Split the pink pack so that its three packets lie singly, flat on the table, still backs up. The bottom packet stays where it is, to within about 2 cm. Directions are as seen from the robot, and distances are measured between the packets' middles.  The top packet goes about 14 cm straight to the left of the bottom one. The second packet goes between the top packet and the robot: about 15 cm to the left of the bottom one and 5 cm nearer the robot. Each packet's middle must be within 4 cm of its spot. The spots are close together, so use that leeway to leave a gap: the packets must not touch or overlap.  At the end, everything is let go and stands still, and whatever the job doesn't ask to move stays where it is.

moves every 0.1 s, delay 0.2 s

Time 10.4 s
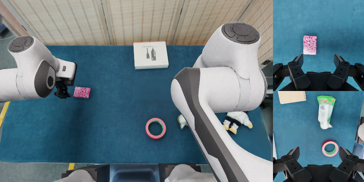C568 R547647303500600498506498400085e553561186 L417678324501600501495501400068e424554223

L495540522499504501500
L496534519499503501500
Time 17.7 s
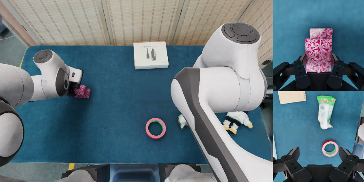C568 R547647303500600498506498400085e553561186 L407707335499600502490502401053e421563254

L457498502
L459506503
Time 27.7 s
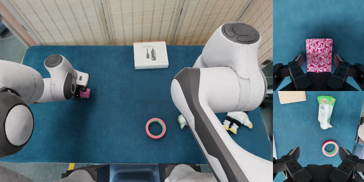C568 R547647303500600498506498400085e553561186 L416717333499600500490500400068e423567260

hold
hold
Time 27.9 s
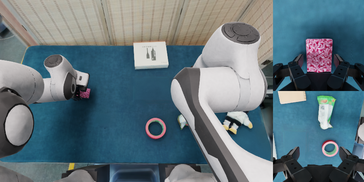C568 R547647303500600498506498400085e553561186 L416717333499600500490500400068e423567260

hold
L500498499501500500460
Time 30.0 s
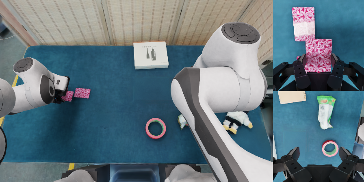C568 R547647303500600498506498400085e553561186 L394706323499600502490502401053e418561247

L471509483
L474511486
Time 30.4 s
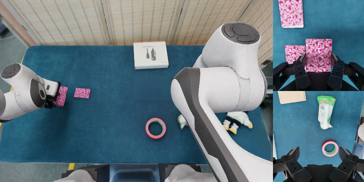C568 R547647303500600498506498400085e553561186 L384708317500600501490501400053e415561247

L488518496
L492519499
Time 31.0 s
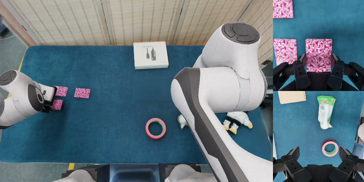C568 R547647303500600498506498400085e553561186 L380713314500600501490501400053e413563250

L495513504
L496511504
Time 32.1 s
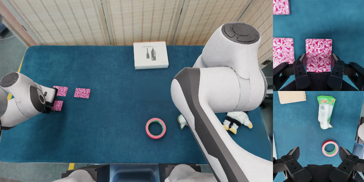C568 R547647303500600498506498400085e553561186 L379717315499600501490501400053e411565253

hold
hold
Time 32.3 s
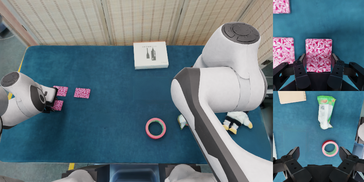C568 R547647303500600498506498400085e553561186 L379718315499600500490500400053e411565254

L500498499
L500498499
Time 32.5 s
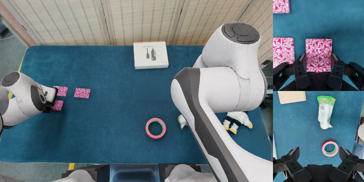C568 R547647303500600498506498400085e553561186 L379718315499600500490500400053e411565254

L500498499
L501498499
L501498499
L501498499
L501498499
L501498499500500500515
L501498499500500500515
L501498499500500500515
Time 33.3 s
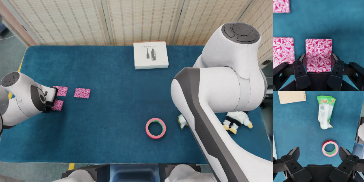C568 R547647303500600498506498400085e553561186 L379718315499600500490500400053e411565254

L501498499500500500510
L501494499
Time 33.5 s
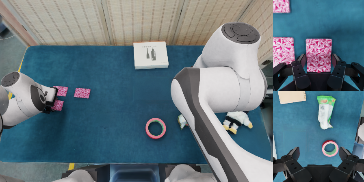C568 R547647303500600498506498400085e553561186 L379718315499600500490500400068e411565254

L501491499
L502477500
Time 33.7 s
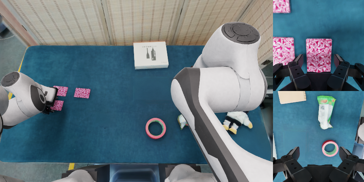C568 R547647303500600498506498400085e553561186 L379717315499600501490501400068e411565254

L503465500
L508448505
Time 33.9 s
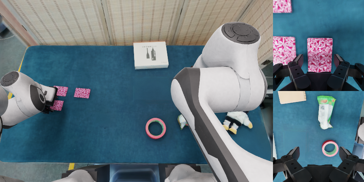C568 R547647303500600498506498400085e553561186 L379716316499600502490502400068e412564253

L512435510
L517430519
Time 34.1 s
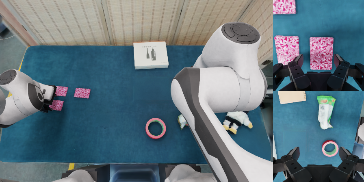C568 R547647303500600498506498400085e553561186 L379710317500600502490502401068e413562249

L521431526
L519444526497500501500
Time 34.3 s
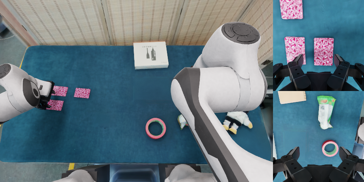C568 R547647303500600498506498400085e553561186 L382700320501600503490503401068e416559242

L516458524497500502500
L508479514496500502500
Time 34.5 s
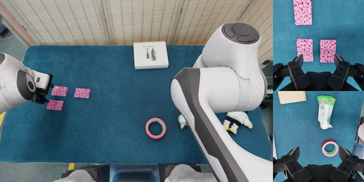C568 R547647303500600498506498400085e553561186 L386689325502600504490504401068e418557236

L501494505496499503500
L496502499495499503500
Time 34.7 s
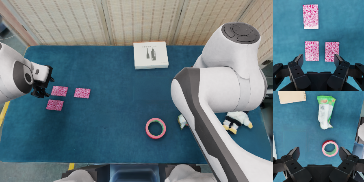C568 R547647303500600498506498400085e553561186 L389683329502600504489505401068e419556234

L495504496495499503500
L495504497496499503500
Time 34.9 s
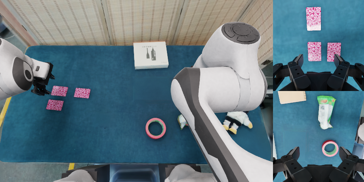C568 R547647303500600498506498400085e553561186 L389683329502600504489505401068e419556234

L494504497496499503500
L495504499497499502500
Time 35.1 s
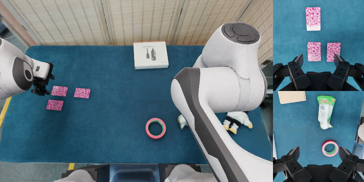C568 R547647303500600498506498400085e553561186 L389683329502600503489504401068e419556234

L496503500
L497503502
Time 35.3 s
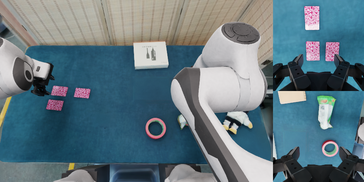C568 R547647303500600498506498400085e553561186 L388683328500600502490502401068e419556234

L498502502
L499501502
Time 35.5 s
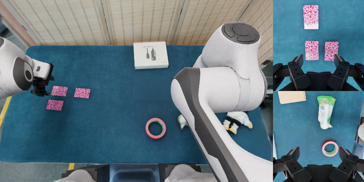C568 R547647303500600498506498400085e553561186 L388684328500600501490501400068e419556235

hold
hold
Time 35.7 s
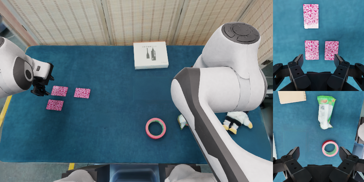C568 R547647303500600498506498400085e553561186 L388684328500600501490501400068e419556235

hold
hold
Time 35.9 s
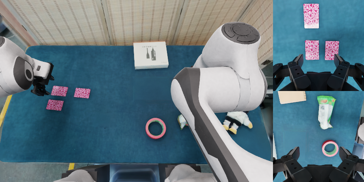C568 R547647303500600498506498400085e553561186 L388684329500600501490501400068e419556235

hold
hold
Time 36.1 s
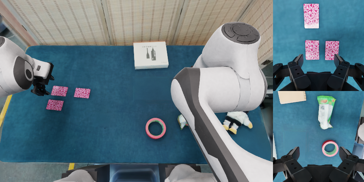C568 R547647303500600498506498400085e553561186 L388684329500600501490501400068e419556235

hold
hold
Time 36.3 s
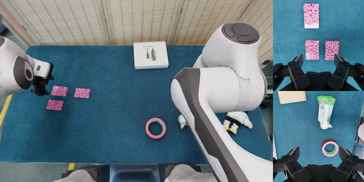C568 R547647303500600498506498400085e553561186 L388684329500600501490501400068e419556235

hold
hold
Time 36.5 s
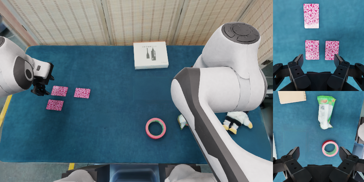C568 R547647303500600498506498400085e553561186 L388684329500600501490501400068e419556235

hold
hold
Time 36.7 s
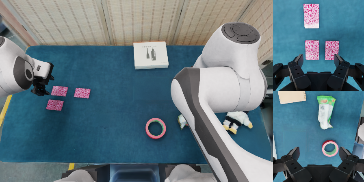C568 R547647303500600498506498400085e553561186 L388684329500600501490501400068e419556235

hold
hold
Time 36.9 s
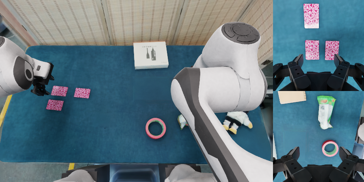C568 R547647303500600498506498400085e553561186 L388684329500600501490501400068e419556235

hold
hold
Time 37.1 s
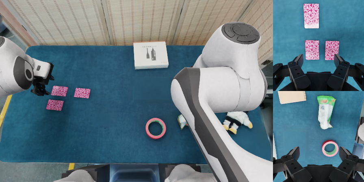C568 R547647303500600498506498400085e553561186 L388684329500600501490501400068e419556235

done
